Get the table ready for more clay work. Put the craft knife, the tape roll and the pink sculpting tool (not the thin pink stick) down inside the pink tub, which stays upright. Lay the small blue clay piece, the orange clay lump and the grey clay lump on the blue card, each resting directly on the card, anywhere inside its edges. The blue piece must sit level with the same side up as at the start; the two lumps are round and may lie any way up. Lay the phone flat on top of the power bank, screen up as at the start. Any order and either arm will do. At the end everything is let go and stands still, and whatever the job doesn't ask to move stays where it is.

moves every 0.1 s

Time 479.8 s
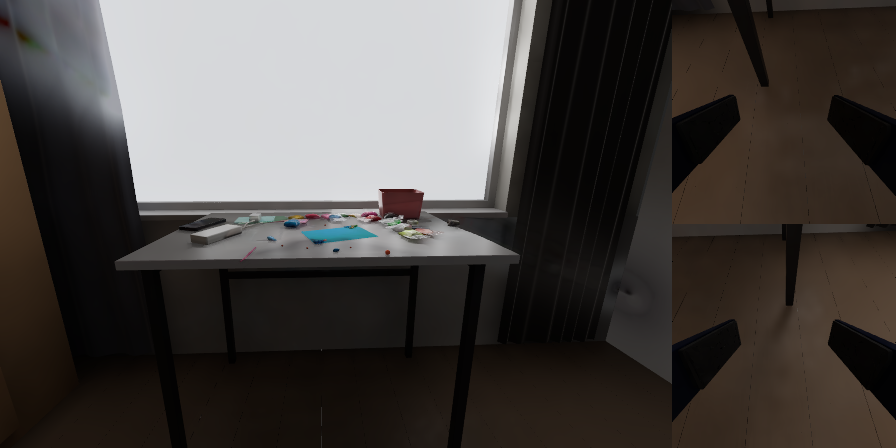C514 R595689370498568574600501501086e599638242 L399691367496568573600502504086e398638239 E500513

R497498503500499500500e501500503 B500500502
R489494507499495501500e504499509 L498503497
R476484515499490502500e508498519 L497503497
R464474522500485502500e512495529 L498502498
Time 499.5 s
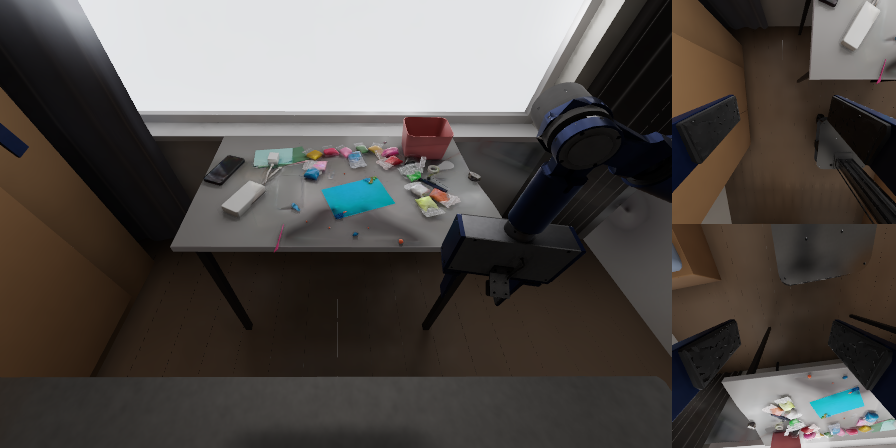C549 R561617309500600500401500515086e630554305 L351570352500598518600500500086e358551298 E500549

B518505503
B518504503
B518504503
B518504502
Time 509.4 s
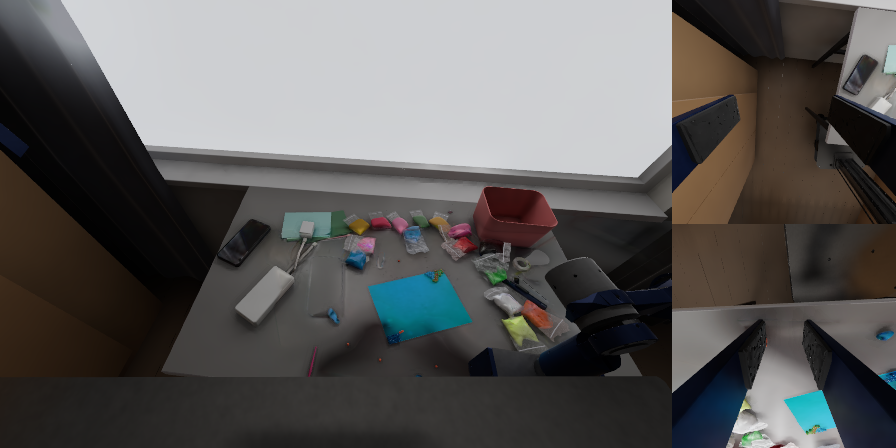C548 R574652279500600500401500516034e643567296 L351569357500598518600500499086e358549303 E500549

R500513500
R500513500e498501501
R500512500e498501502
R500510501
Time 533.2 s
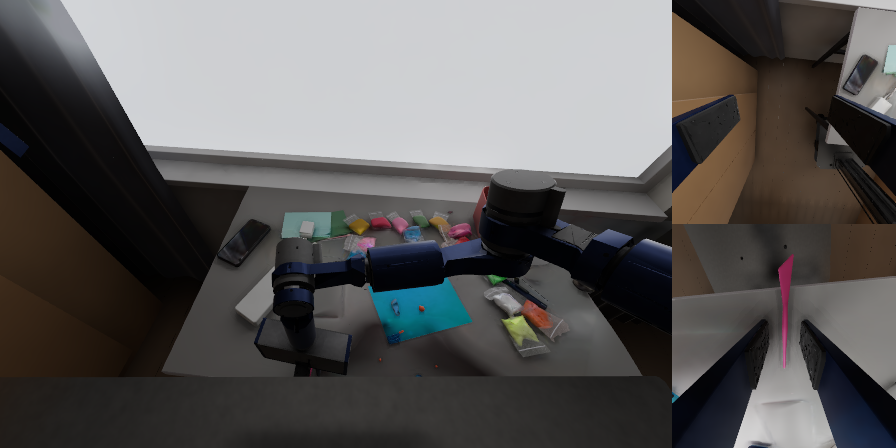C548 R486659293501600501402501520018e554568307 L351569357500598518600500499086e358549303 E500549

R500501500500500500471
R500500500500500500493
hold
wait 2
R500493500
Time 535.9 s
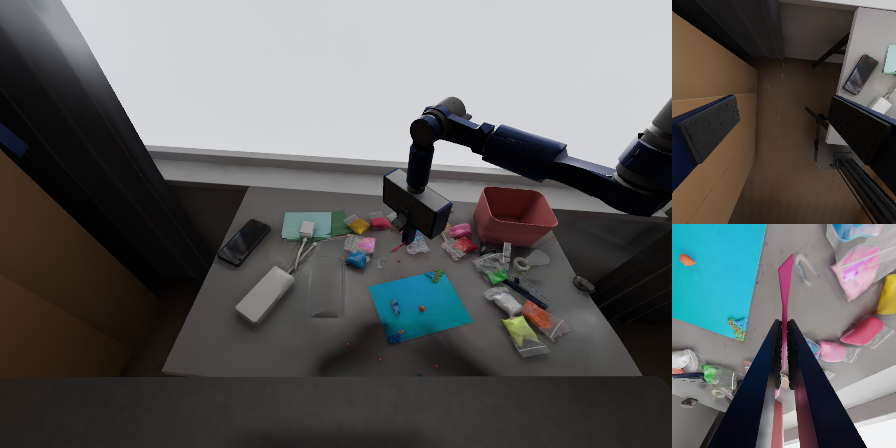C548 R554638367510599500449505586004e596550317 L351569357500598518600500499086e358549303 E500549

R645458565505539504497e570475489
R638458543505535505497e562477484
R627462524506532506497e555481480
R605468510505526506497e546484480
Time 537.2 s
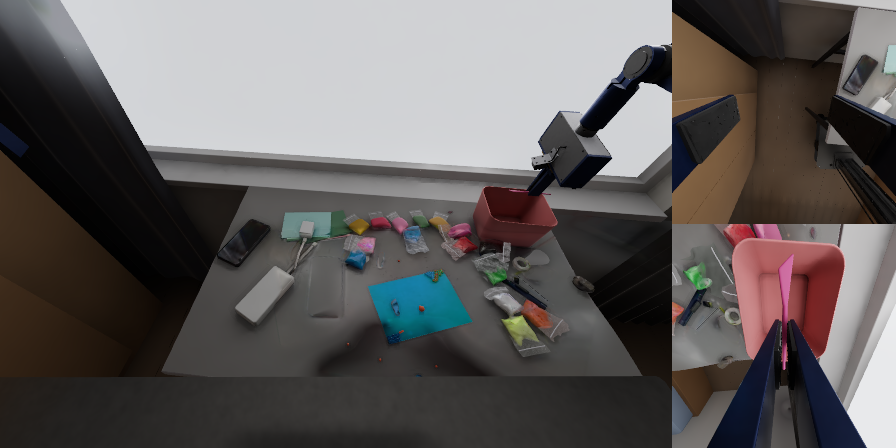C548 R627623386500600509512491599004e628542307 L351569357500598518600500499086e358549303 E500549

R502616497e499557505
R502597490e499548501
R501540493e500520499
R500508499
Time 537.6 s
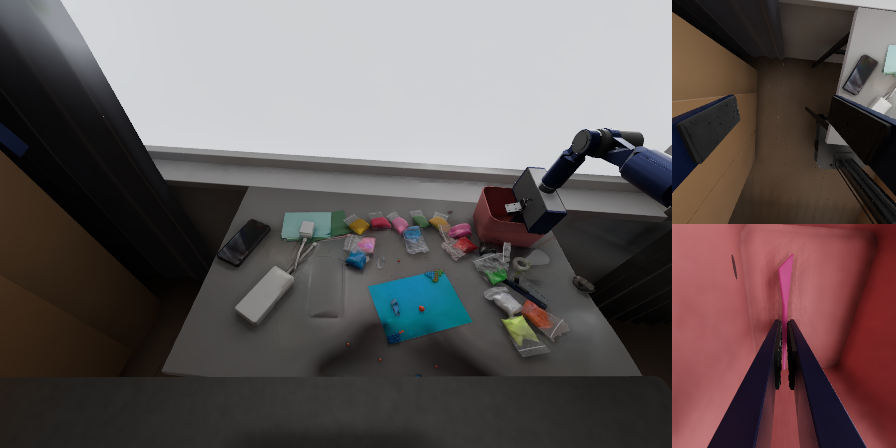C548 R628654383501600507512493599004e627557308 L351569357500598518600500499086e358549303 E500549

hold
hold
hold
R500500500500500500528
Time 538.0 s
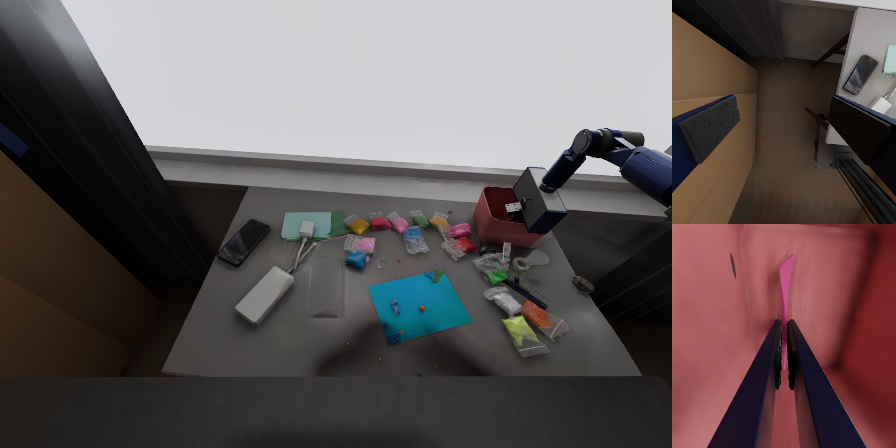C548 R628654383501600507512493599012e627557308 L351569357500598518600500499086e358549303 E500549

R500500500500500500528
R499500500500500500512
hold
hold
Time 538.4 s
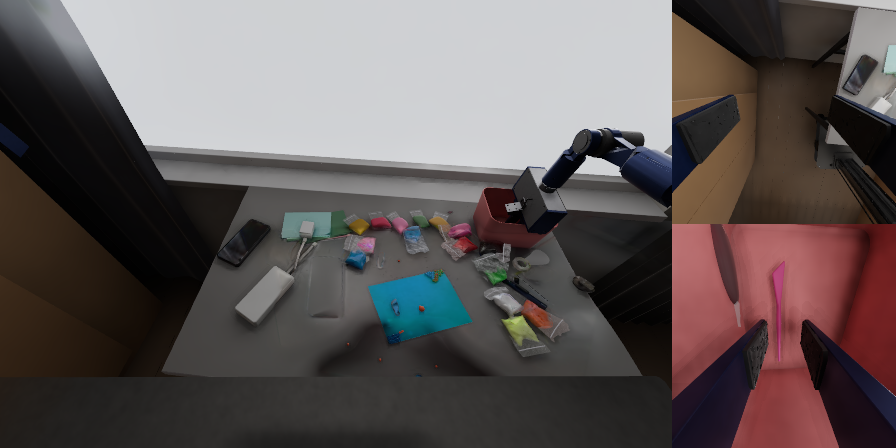C548 R628654383501600508512492599031e628556308 L351569357500598518600500499086e358549303 E500549

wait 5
R502480500e505490498
R505439498e517468491
R509411491e524455484
R510428489e520464484
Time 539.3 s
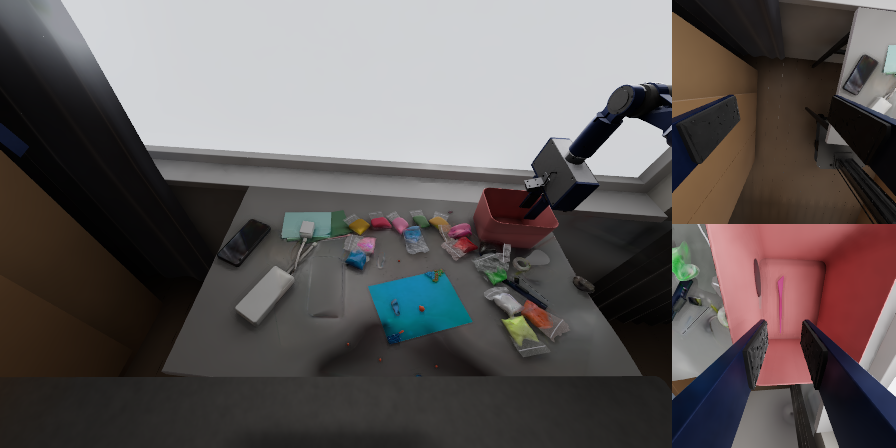C548 R629628381500600508512492599031e633546305 L351569357500598518600500499086e358549303 E500549

R506470494e509485492
R502494498
hold
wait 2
R502501498500501500500e502500499
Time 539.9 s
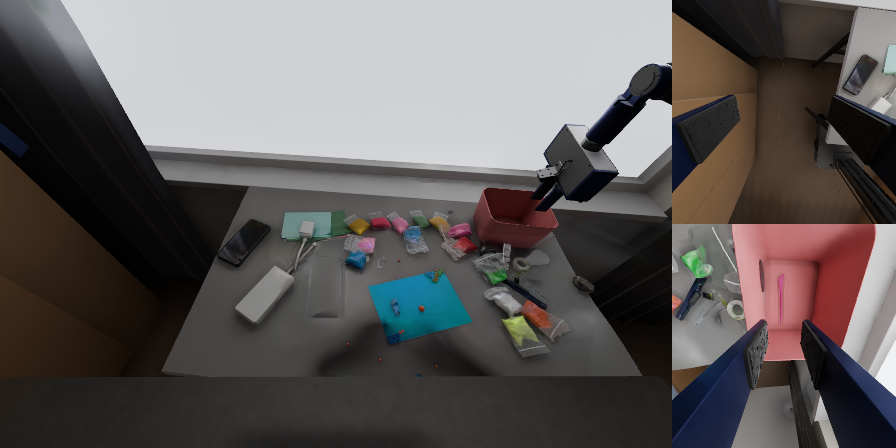C548 R630623380500600508512492599031e636542302 L351569357500598518600500499086e358549303 E500549

R507503494500505500500e507501495
R514505488499510501500e513503491
R520507482499515502500e518504486
R524508477499519502500e523504481
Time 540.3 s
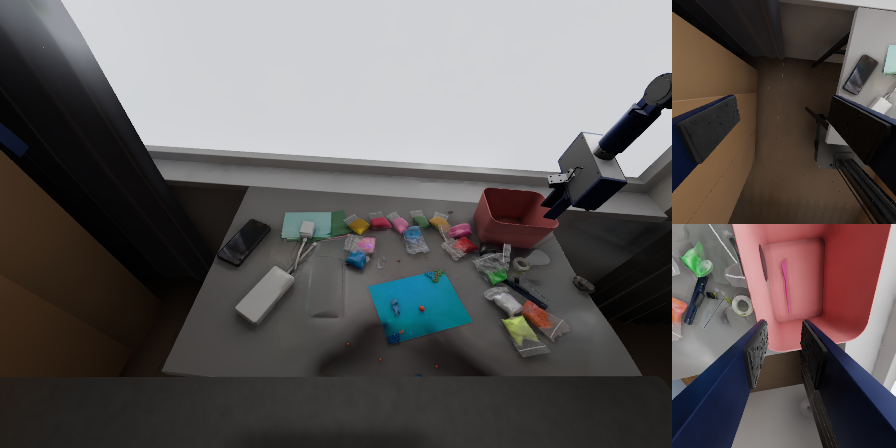C548 R637626374500600507530493595031e642543297 L351569357500598518600500499086e358549303 E500549

R526509473498520501500e524505478
R528510468498522501500e525505475
R529510464498524501500e527504470
R527509463498523501500e524503470
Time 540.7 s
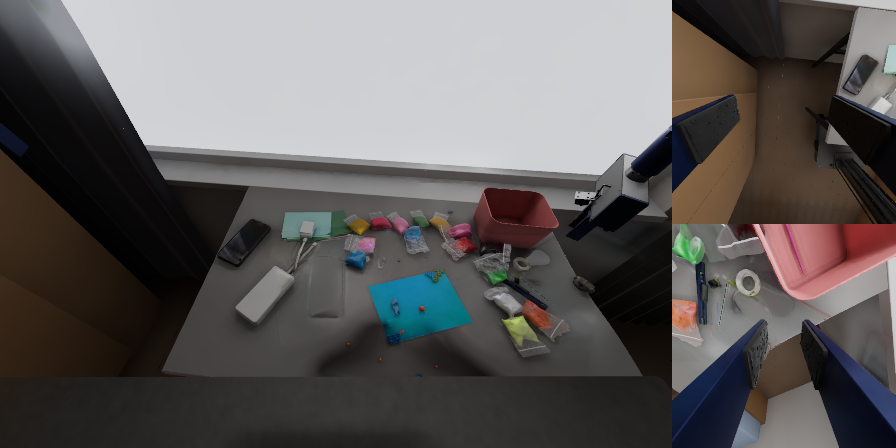C548 R649630360500600504561497579031e653545286 L351569357500598518600500499086e358549303 E500549

R524508463498522501500e522502469
R523506464498522501500e519501470
R519505467498520501500e516501472
R514504473499515500500e512500477
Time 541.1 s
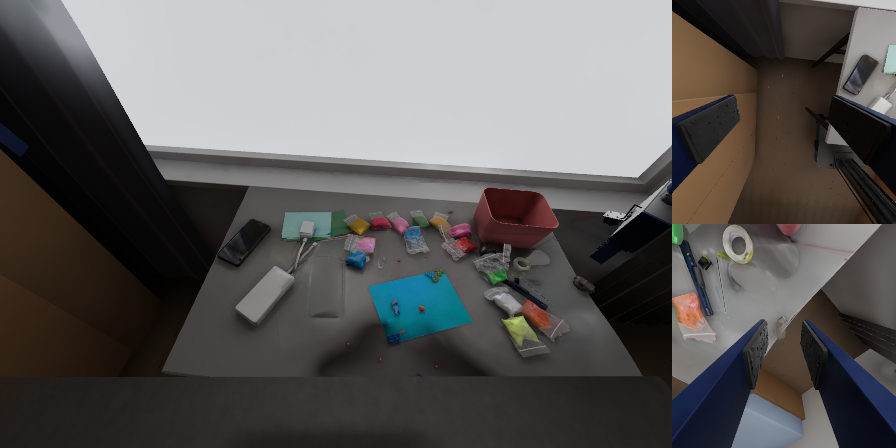C548 R657633346500600502582499557031e660546275 L351569357500598518600500499086e358549303 E500549

R510503479499511500500e509500482
R505501488499507500500e505500490
R503501495e502500496
hold
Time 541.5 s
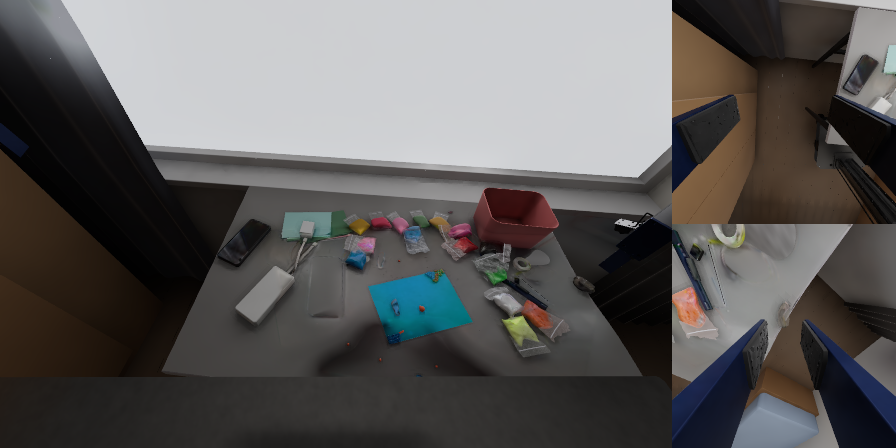C548 R659634341500600500587500550031e663546270 L351569357500598518600500499086e358549303 E500549

hold
hold
hold
R500505500500501500512
R500511500501503500512
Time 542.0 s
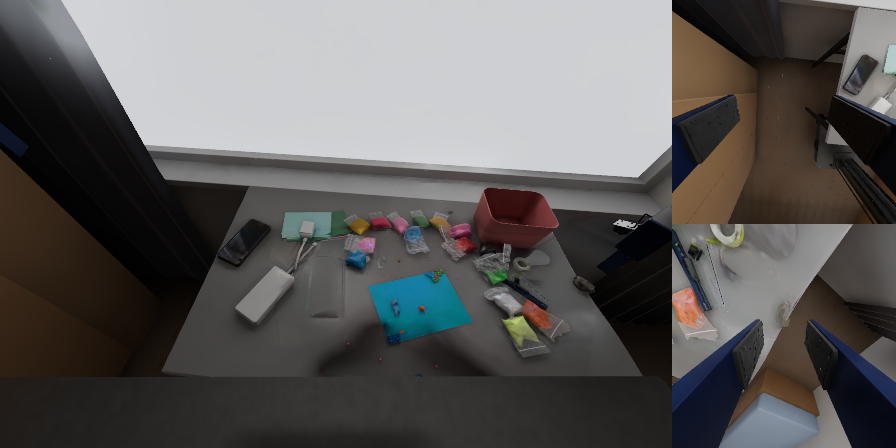C548 R659635341500600501587500549041e663546270 L351569357500598518600500499086e358549303 E500549

R500514499501504500500
R500509499
R500510499500502500500
R500513499
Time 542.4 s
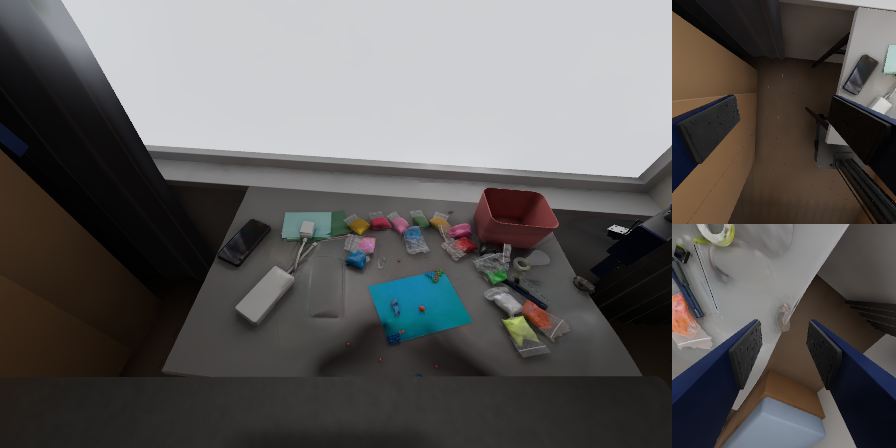C548 R659640341500600502589499545043e663548270 L351569357500598518600500499086e358549303 E500549

R500514499499502500500
R500513499
R500513500500502500500
R501510500
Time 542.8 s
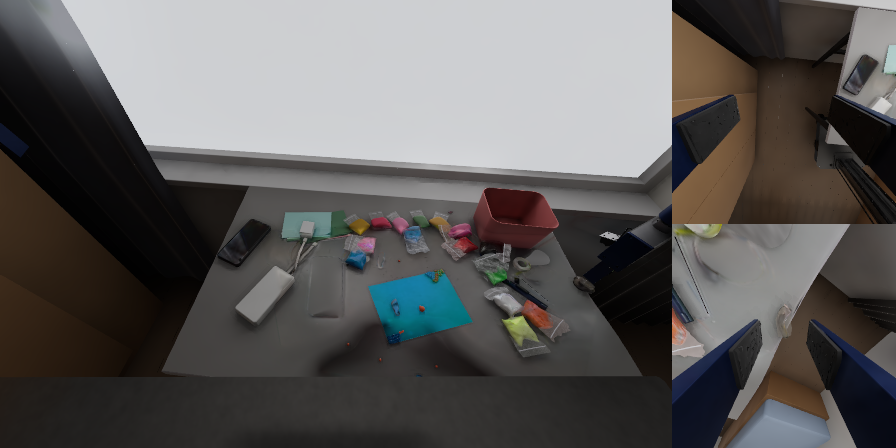C548 R659646341500600501590500543043e662549271 L351569357500598518600500499086e358549303 E500549

R501510499500502500500
R500513499
R500514499500502500500
R500514500
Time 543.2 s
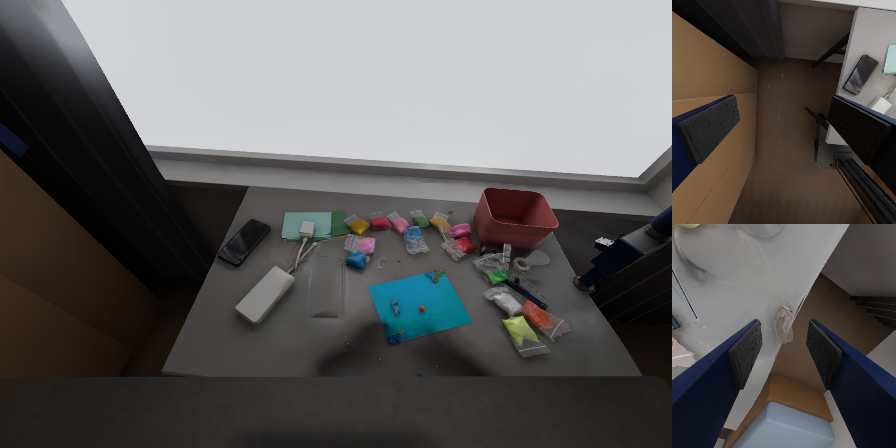C548 R659651341500600502592500540043e662551272 L351569357500598518600500499086e358549303 E500549

R500509500
R500508499
R500512500
R500512500
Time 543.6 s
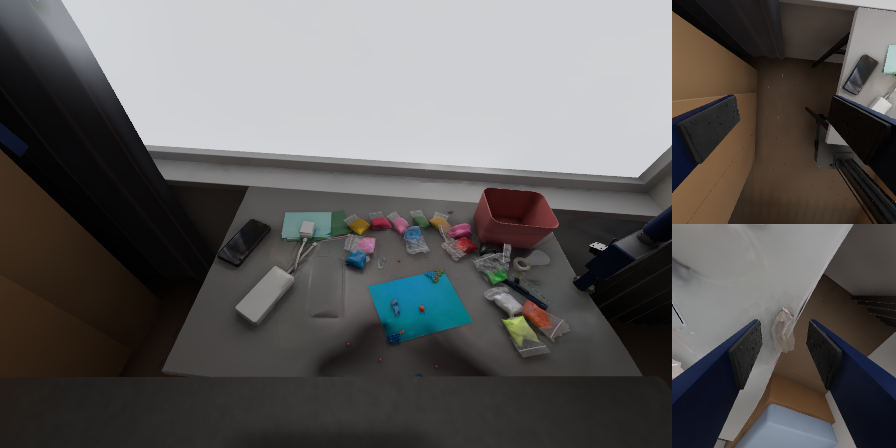C548 R659655341500600501592500540043e662553273 L351569357500598518600500499086e358549303 E500549

R500509500
R500509499
R500505499500501500467
R501501500500501500467
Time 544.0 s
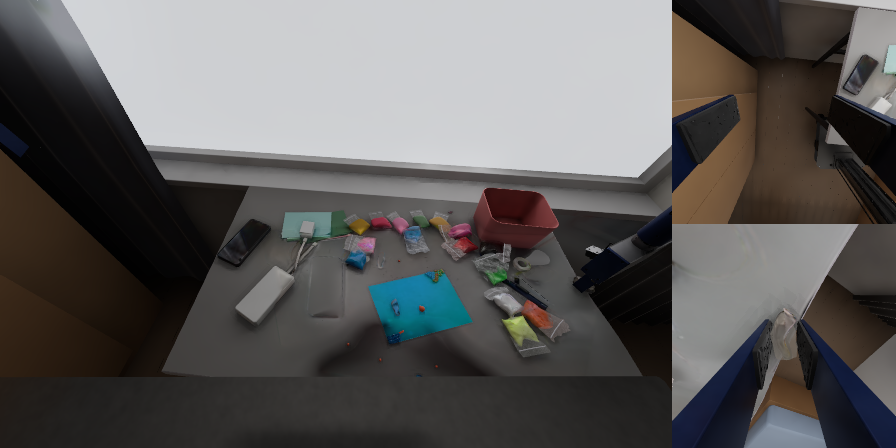C548 R659658341500600501592500539018e661554274 L351569357500598518600500499086e358549303 E500549

R500500500500500500488
hold
hold
hold
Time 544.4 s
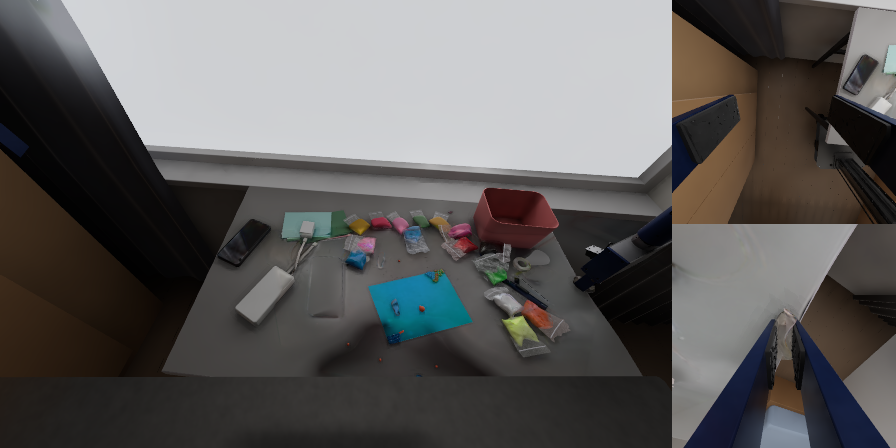C548 R659658341499600502592500539011e661554273 L351569357500598518600500499086e358549303 E500549

hold
R500494500
R500488500
R500489500
R500488501
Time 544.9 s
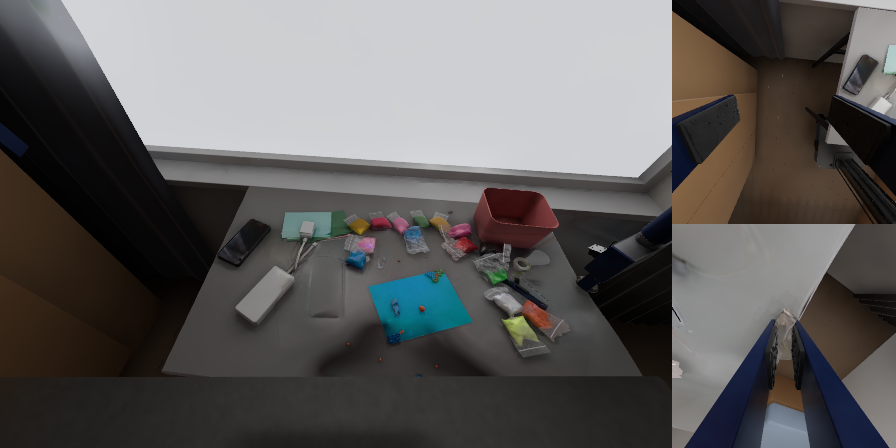C548 R659655340500600500592500539011e662553273 L351569357500598518600500499086e358549303 E500549

R500486500
R500485500
R500486500
R500486501
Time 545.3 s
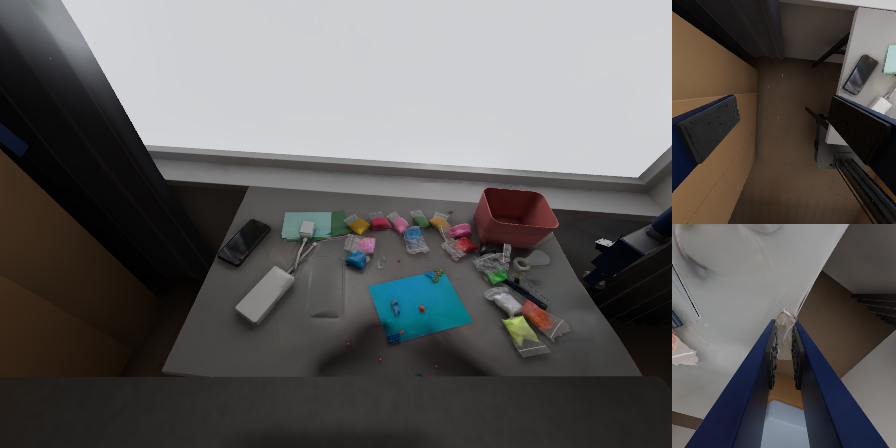C548 R659649340499600500592500539011e662550272 L351569357500598518600500499086e358549303 E500549

R500486501
R500486500
R501492500
R501498500
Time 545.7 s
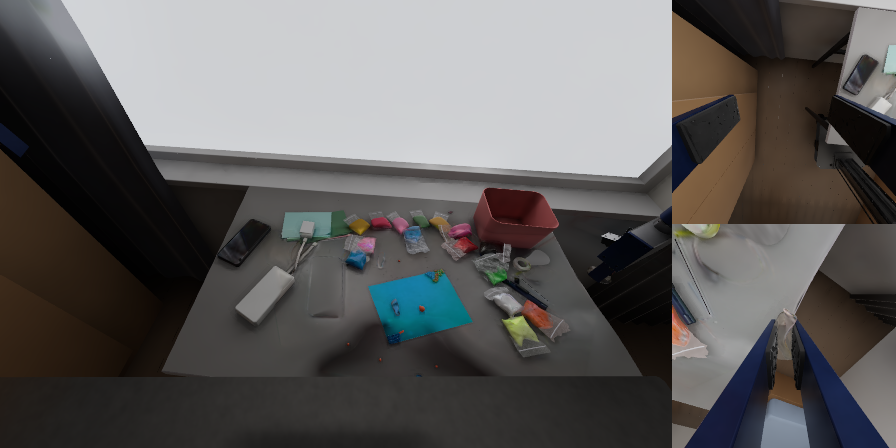C548 R659645340499600501592500539011e663549271 L351569357500598518600500499086e358549303 E500549

hold
hold
R496500500
R492500499500499500500
R491500499500498500500
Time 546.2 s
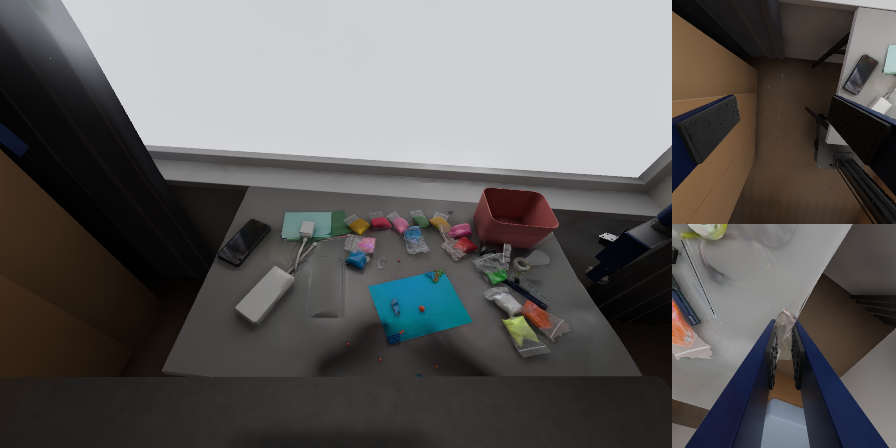C548 R657645340499600501592500540011e663549271 L351569357500598518600500499086e358549303 E500549

R492500499
R493500499499499500500
R494500499
R495500499500499500500
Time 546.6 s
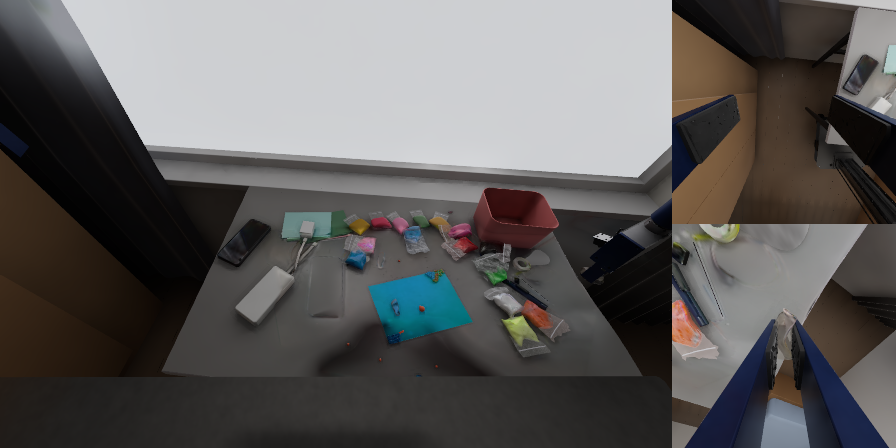C548 R654645339499600500591501542011e662549271 L351569357500598518600500499086e358549303 E500549

R497500500
R497500500
R496499499
R495499499500499500500
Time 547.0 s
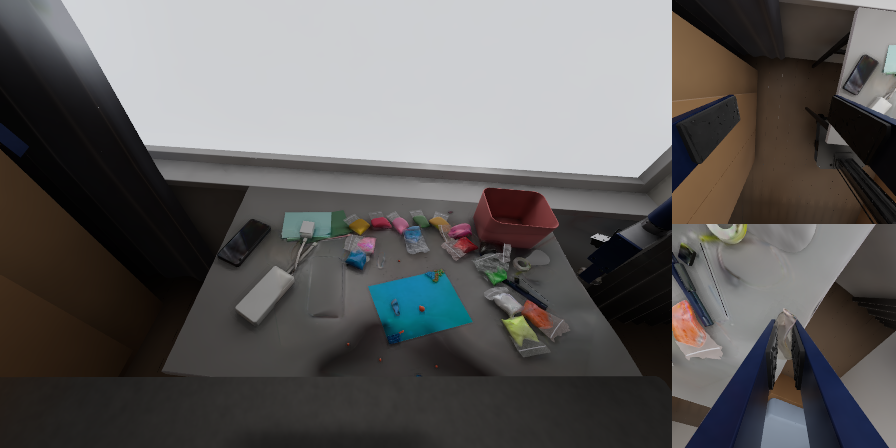C548 R652645339499600500591501542011e662549271 L351569357500598518600500499086e358549303 E500549

R496500499
R496500500500499500500
R495500500
R495500499500499500500
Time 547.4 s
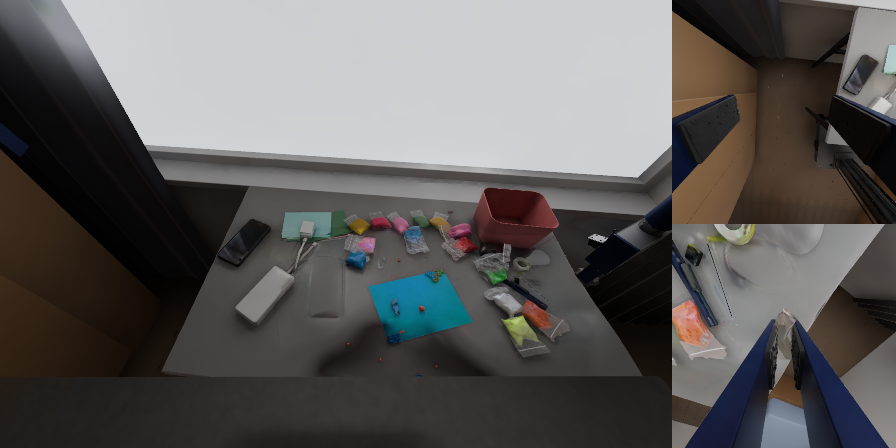C548 R651645339499600500590501543011e662549271 L351569357500598518600500499086e358549303 E500549

R496500499
R496500500500499500500
R496500500
R497500499
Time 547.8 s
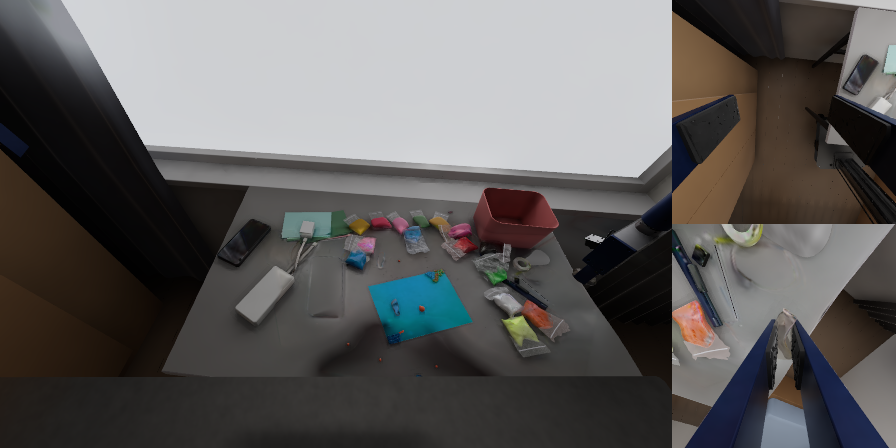C548 R649645339499600500590501545011e662549271 L351569357500598518600500499086e358549303 E500549

hold
hold
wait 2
R492501501500499500500e499501503
R472503503498497500500e494505513
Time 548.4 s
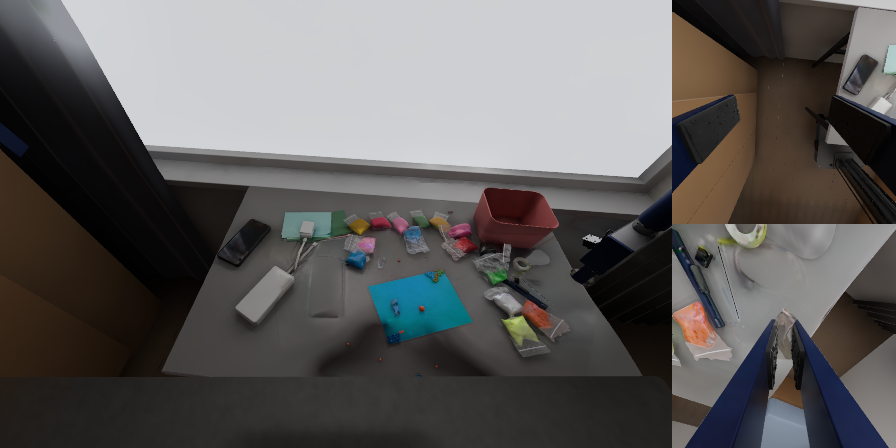C548 R646645339500600500589500545011e661550273 L351569357500598518600500499086e358549303 E500549

R448506503496494500500e488511525
R428507501496492499500e482516532
R413507497496492498500e475522538
R406506493498491499500e469526539
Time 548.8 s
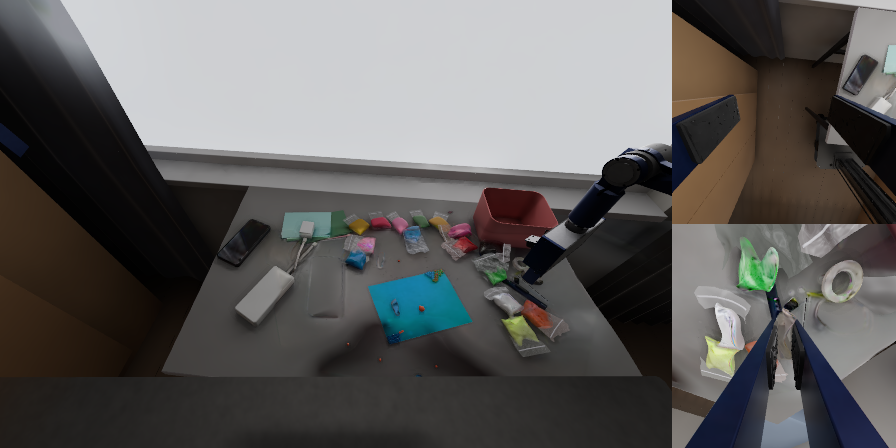C548 R614647339502600495584501554011e653557287 L351569357500598518600500499086e358549303 E500549

R404503487500491500500e465528537
R409499483502493500500e463530533
R419496482503495501500e463529528
R431494482503497502500e466525521
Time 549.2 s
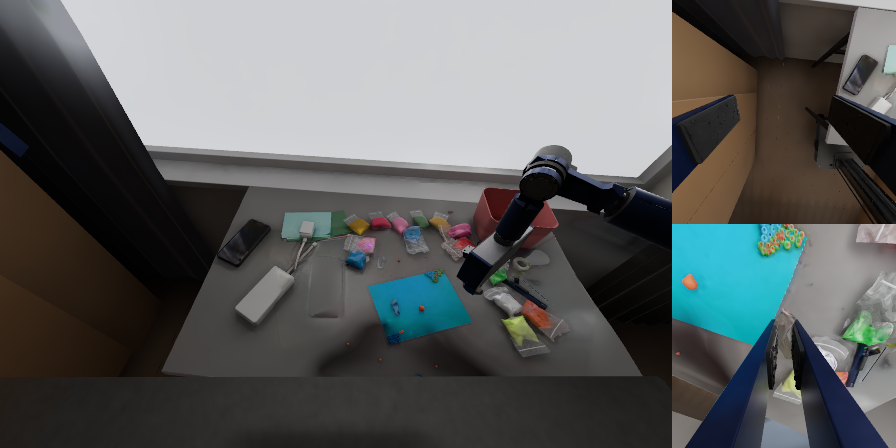C548 R577647332502600498580500561011e639568299 L351569357500598518600500499086e358549303 E500549

R448493486503498502500e473519514
R470495492503499502500e484511507
R489498497e495504502
R498500499
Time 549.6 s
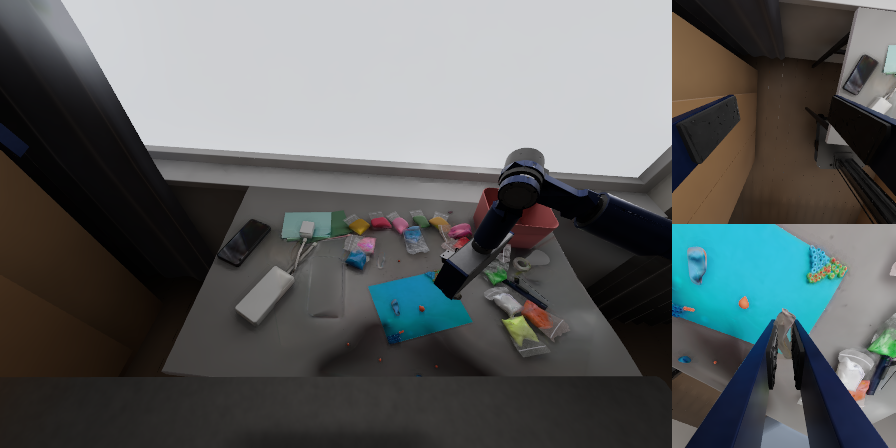C548 R567645329500600501579500561011e632573303 L351569357500598518600500499086e358549303 E500549

hold
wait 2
R500506500
R500511500499499500500
R500510500
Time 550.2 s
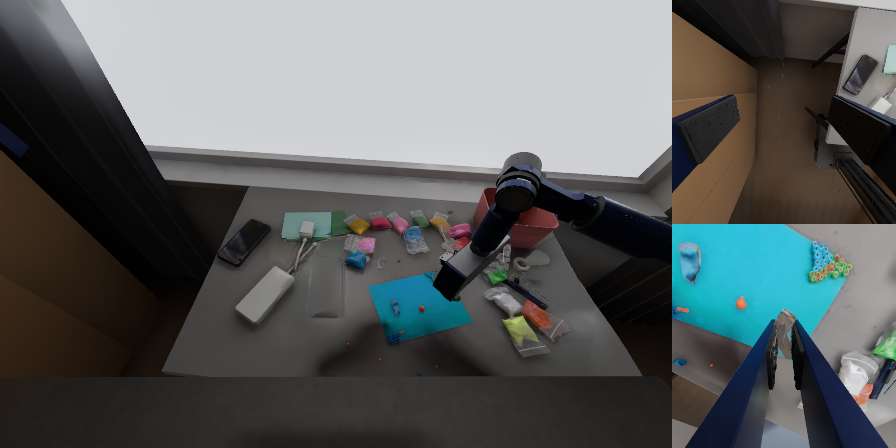C548 R567648329500600500579500562011e632574302 L351569357500598518600500499086e358549303 E500549

R500511500
R499513500
R499514500
R500514500
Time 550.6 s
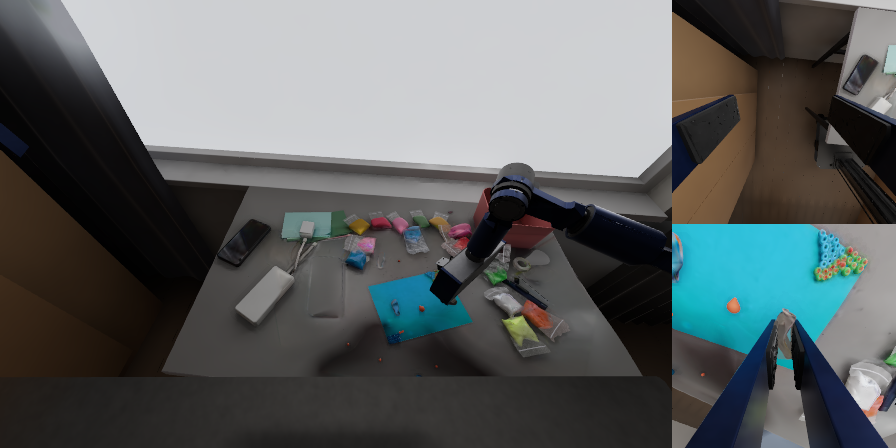C548 R566653329500600500579500562011e632577302 L351569357500598518600500499086e358549303 E500549

R500514500
R500510499
R500507499
R500503500500500500521
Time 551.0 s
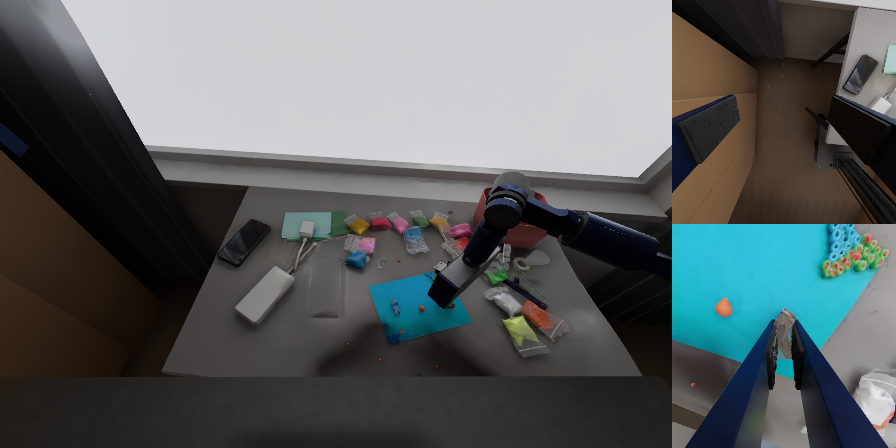C548 R566657329500600500579500562018e632578301 L351569357500598518600500499086e358549303 E500549

R500501500500500500521
R499500500500500500506
hold
hold
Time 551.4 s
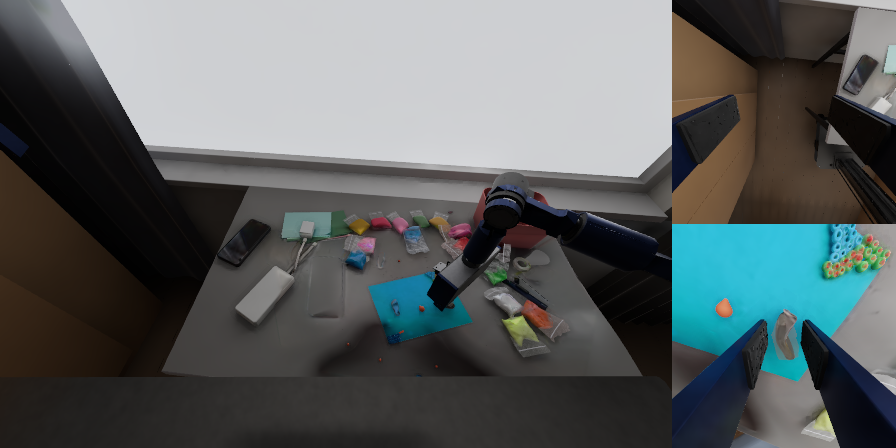C548 R566657329499600500579500562031e631578301 L351569357500598518600500499086e358549303 E500549

hold
R500494500
R500488500
R500486501
R500486501
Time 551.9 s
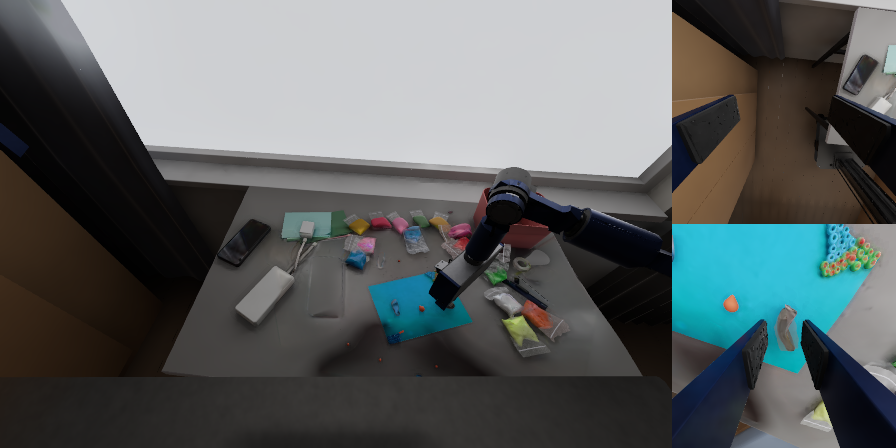C548 R566654328500600499578501562031e632577302 L351569357500598518600500499086e358549303 E500549

R500490500
R502489500
R503487500
R503487501
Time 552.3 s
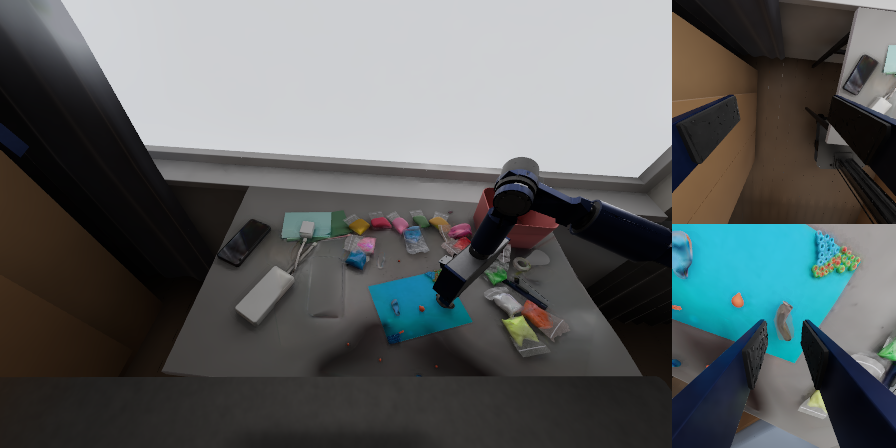C548 R567649328500600499579501562031e632575302 L351569357500598518600500499086e358549303 E500549

R503489501
R502494500
hold
hold
